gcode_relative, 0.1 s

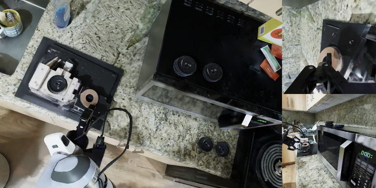R 588 154 75, 77 -38 -51, -52 10 -85, 57. Camera 452 208 1006, 21 -25 -95, -5 -97 24

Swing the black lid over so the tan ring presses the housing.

G91 G1 X4.6 Y-2.3 Z0.3 A0.0 B0.0 C0.0 S57.4
